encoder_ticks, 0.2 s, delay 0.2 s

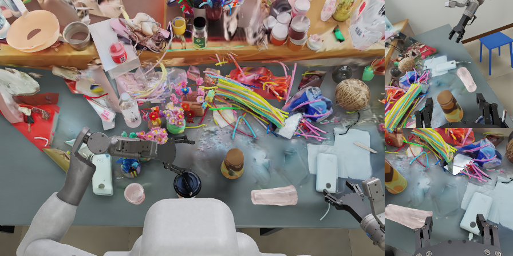R joints -54 22 57 -117 23 24 60, 252 -438 215, 75 30 -59, 36 -93 -3, 72. L joints -14 43 19 -113 -29 12 -69, 320 17 321, -6 -97 -23, -97 11 -21, 72. Camera 21 5 1315, 36 0 -93, 1 -100 0
1436,2304,2702,716,2313,2324,2727,72,1884,2532,2269,765,1714,2181,1262,72

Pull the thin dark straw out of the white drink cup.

1436,2304,2702,716,2313,2324,2727,72,1695,2602,2520,789,1678,2135,1245,72
